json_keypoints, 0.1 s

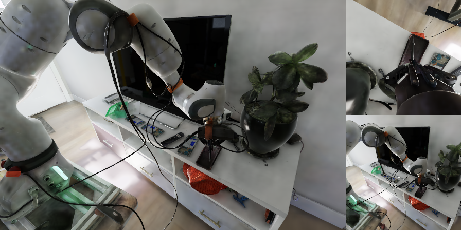R 472 -440 57, -1 1 -100, -27 96 1, 10. Camera -95 -589 631, 72 44 -54, 48 -87 -8
{"arm": {"points": [473.0, -440.5, 177.3, 476.4, -454.1, 57.1, 468.2, -425.2, 57.4]}}

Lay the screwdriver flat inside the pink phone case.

{"arm": {"points": [473.0, -438.7, 159.5, 475.6, -447.9, 39.4, 469.7, -428.4, 39.5]}}
